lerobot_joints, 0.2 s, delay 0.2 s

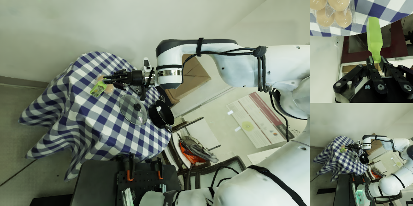R joints -8 20 31 -131 68 145 -131, 476 319 151, -2 71 -70, -100 -4 -2, 20. Camera 74 422 461, 64 -63 -45, -15 -67 73
{"j1.pos": -7.8, "j2.pos": 20.0, "j3.pos": 31.2, "j4.pos": -131.1, "j5.pos": 68.3, "j6.pos": 145.5, "j7.pos": -131.0, "grip.pos": 23}

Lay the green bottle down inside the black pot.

{"j1.pos": -11.5, "j2.pos": -0.8, "j3.pos": 25.5, "j4.pos": -134.3, "j5.pos": 43.6, "j6.pos": 131.9, "j7.pos": -108.6, "grip.pos": 0}
